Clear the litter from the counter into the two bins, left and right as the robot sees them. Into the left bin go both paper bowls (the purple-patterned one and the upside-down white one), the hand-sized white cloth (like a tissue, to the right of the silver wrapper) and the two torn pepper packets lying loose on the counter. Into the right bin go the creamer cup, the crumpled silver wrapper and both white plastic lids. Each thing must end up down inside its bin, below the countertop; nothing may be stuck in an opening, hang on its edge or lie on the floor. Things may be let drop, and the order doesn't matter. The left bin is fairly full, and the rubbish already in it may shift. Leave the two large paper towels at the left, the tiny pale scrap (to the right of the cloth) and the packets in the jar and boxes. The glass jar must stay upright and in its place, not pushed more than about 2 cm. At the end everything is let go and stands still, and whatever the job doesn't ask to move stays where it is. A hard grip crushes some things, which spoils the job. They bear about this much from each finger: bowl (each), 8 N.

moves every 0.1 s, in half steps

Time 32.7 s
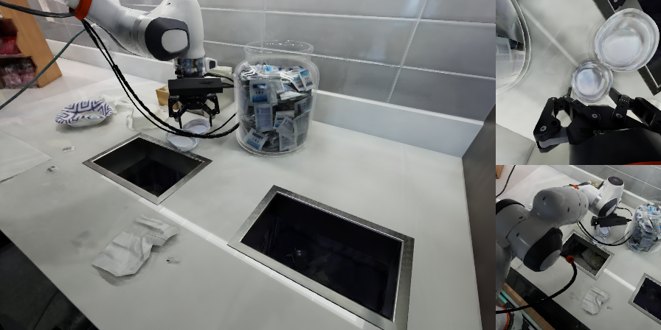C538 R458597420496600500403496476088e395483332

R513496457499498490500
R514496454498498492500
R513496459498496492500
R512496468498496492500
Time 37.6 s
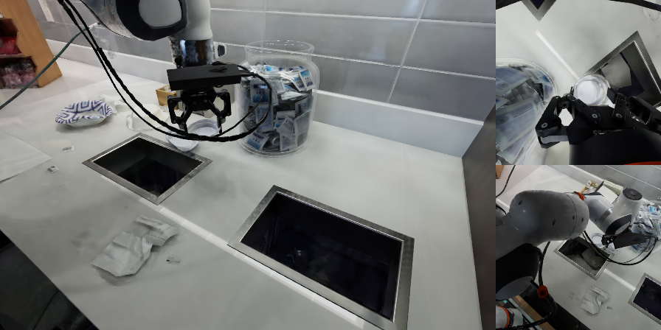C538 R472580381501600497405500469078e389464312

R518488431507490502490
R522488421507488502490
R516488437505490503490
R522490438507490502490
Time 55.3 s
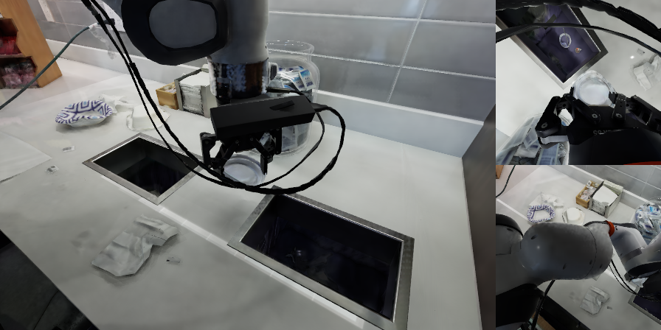C538 R499580338502600498405501470079e396464300

R563514466505512505490
R567514465505512505490
R569516464505512505490
R574516461505514505490
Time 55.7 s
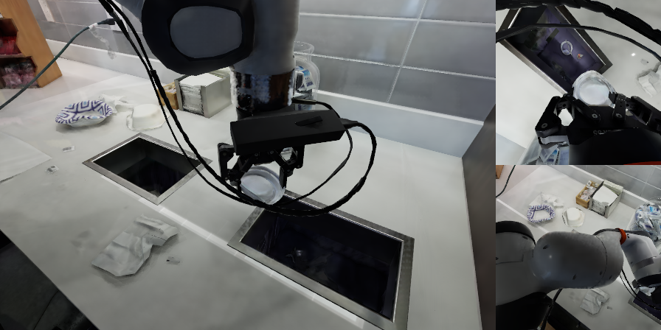C538 R507581330502600498403501477079e401467299

R566516469505512505490
R561516473505512505490
R554516479505510505490
R550514484505510505490
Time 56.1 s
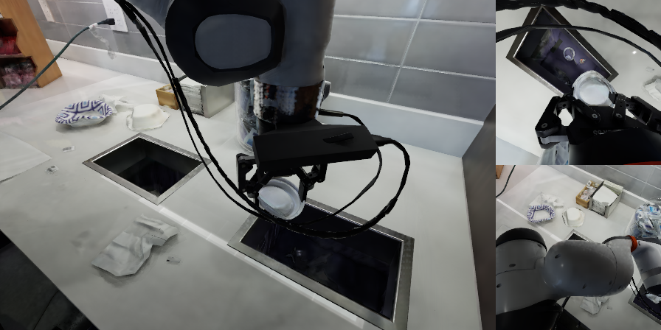C538 R515582324502600498401501483079e405471298

R544514488505508505490
R539512491505508505490
R534512495505506505490
R529512498505506505490
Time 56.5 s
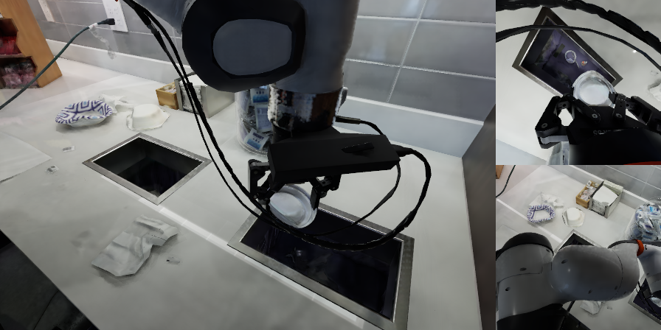C538 R519582320501600498401501486079e408474298

R527510499505506505490
R527510499505506503490
R526510497505506503490
R521510500505506503490
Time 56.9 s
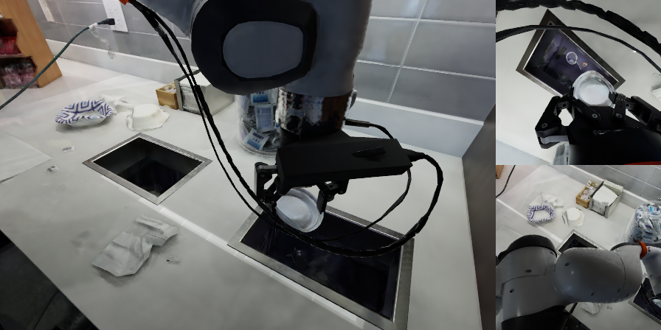C538 R521582319501600497401501487079e410475297

R516510504505506505490
R512510507505504505490
R511510509505504505490
R509510510505504505490
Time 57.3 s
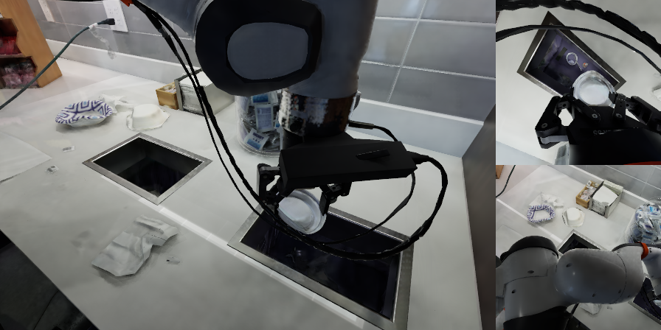C538 R522583318501600498401501488079e410476297

R509510510505504503490
R508508508505502503490
R507506504
R505502503
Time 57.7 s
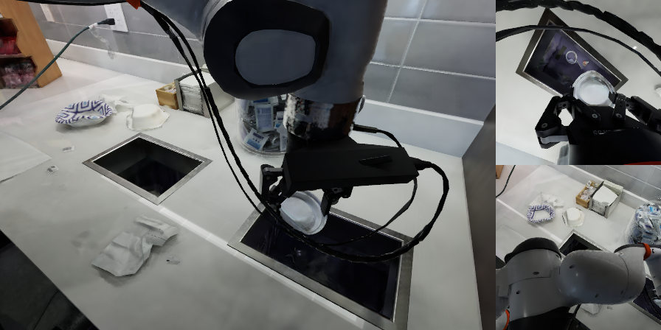C538 R523584319500600499400500490079e412478297

hold
hold
R497498503
R497498503
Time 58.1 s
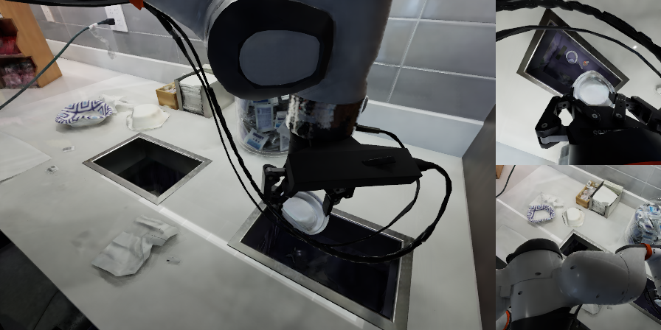C538 R524584319500600500400500490079e412479297

R496500501
R496500501
R496500499
R498500499
R498500499
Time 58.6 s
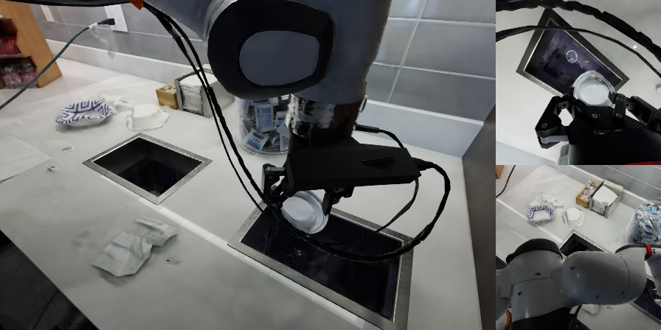C538 R523584320499600500401499490079e412479297

R498500499
R496500499
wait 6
R499496498
R499496498
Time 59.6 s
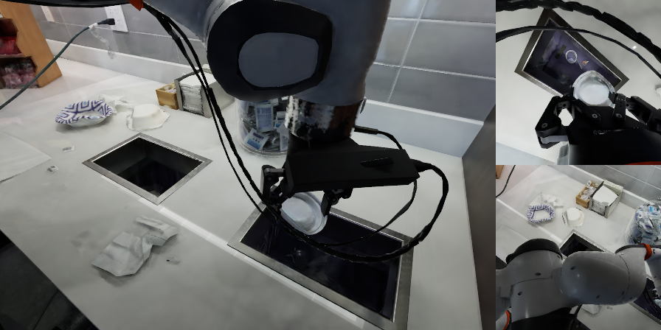C538 R523584319499600500401499489079e412479297

R500490500499500498514
R500486500499500498510
R470488498499506498510
R441492498499512498500
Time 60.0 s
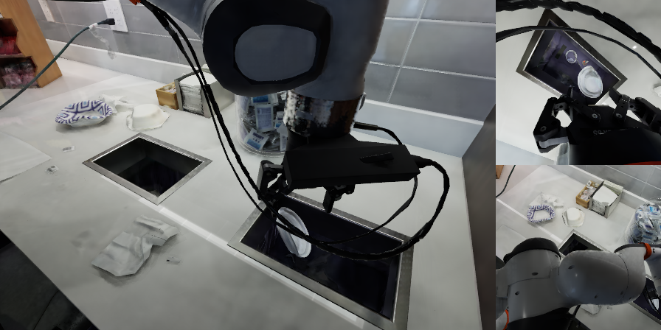C538 R522583319499600500401499490088e411477297

R414498497499518496500
R427498500499516496500
R417498500499518496500
R412496498496522495500
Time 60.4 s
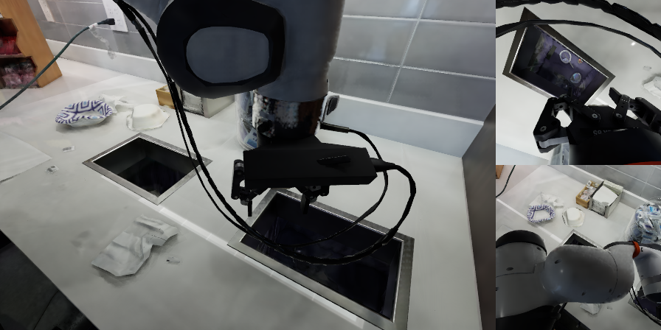C538 R511583319499600500400500495088e404469296

R403498496496524495500
R426496494496520495500
R425494490496520495460
R422494487496522493460
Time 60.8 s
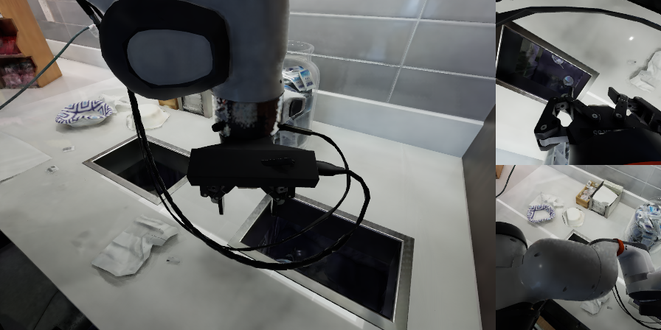C538 R499583320500600501400500503079e396462296

R413496485496524493460
R434496487496520493470
R430492488496520493480
R428492489493520491490
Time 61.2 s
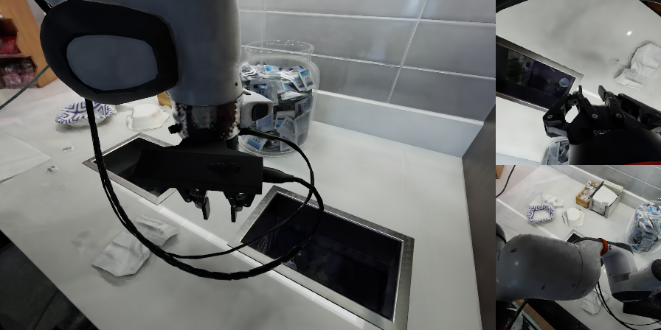C538 R487584319501600501401500512044e388457294

R418492488493522491500
R439492490493518491500
R435490489495518491500
R430490488497520490500
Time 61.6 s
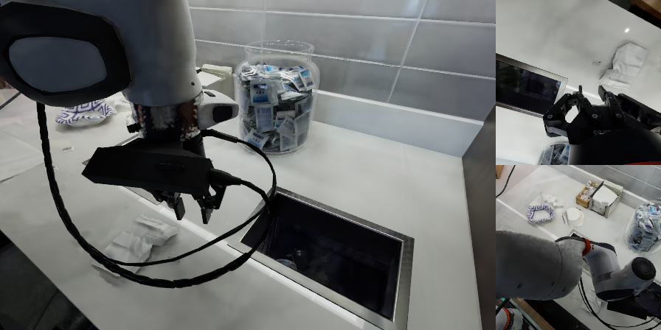C538 R475584319502600499402502519044e380452293

R420490487497524490500
R441490489498518492500
R438488492498518492500
R436486493497520490500
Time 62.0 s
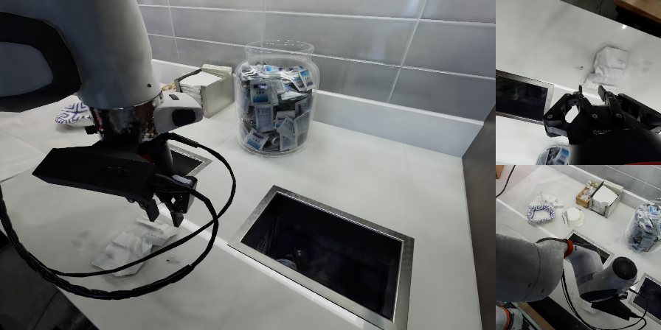C538 R464585318503600499404503527044e372449290

R425488492497524490500
R445488495497518490500
R441488496497518490500
R437488497499520490500
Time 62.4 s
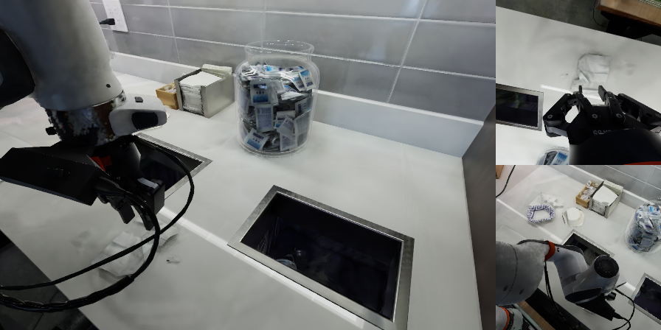C538 R452585317504600497406505534044e363447287

R434490500499522490500
R444490501500518492500
R463502502500512492500
R482512503500508492500
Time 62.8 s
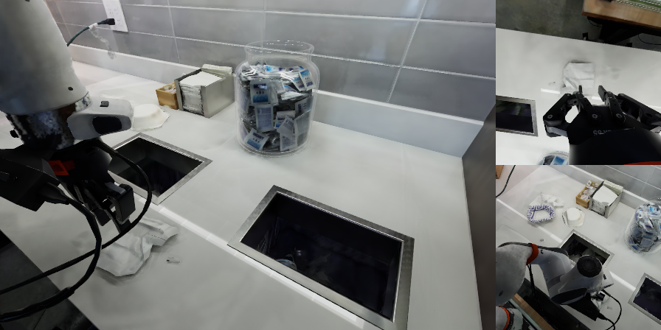C538 R442586316505600496409506540044e356446284

R495520504500506494500
R502522506500506494500
R506520507500504494500
R510518507498504494500
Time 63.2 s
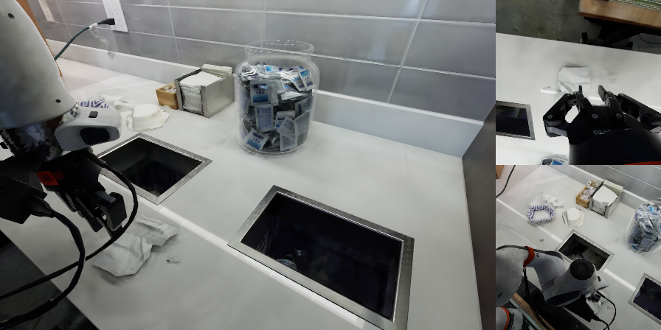C538 R439590315506600497409507541044e356446284

R513518509
R515518510
R517518510
R517516510
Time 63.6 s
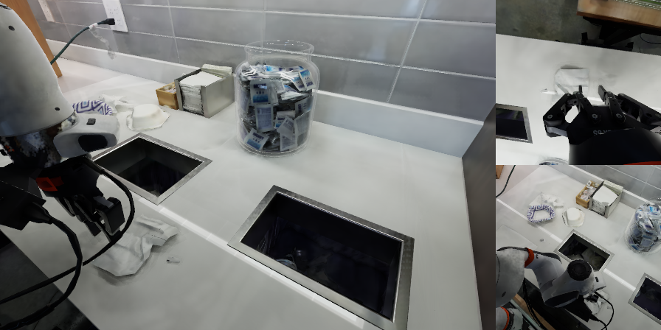C538 R437592315506600497409507541044e357446285

R519510509
R521506509
R524502510
R524500510
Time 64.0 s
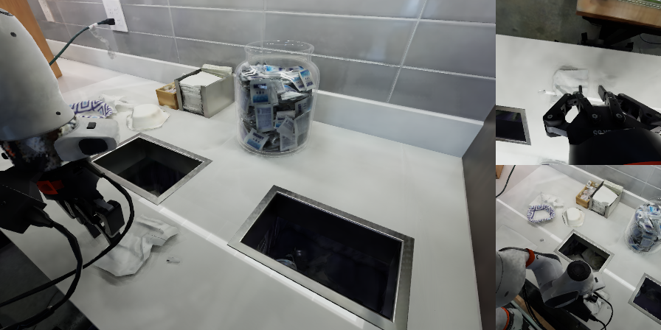C538 R437593315506600497409507541044e358446285

R524500510
R524500510
R521500509
R519500507
